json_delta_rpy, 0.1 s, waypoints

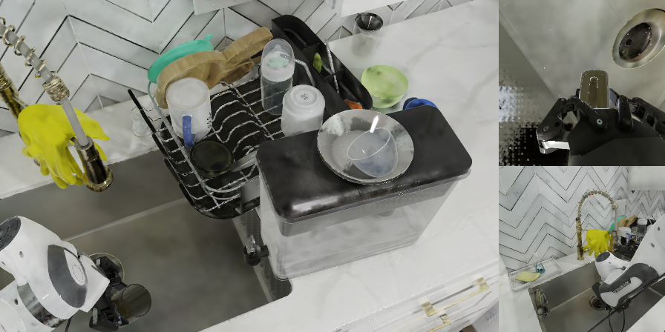R 443 399 -160, 16 -30 -94, 82 58 -4, 67. Camera 259 7 832, 51 27 -82, 46 -89 -1

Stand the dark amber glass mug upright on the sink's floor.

{"arm": {"position": {"x": 22.0, "y": 5.7, "z": -8.1}, "rotation": {"roll": -14.5, "pitch": -11.2, "yaw": 1.6}, "grip": 0.31}}
